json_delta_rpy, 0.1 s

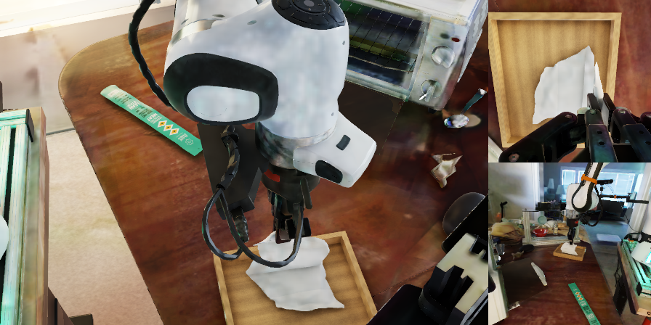R 420 -57 101, -3 -1 -100, -1 100 -1, 9. Camera 280 -498 740, 13 66 -74, 98 -20 0

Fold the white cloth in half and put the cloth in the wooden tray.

{"arm": {"position": {"x": 0.2, "y": -11.5, "z": -3.0}, "grip": 0.00}}
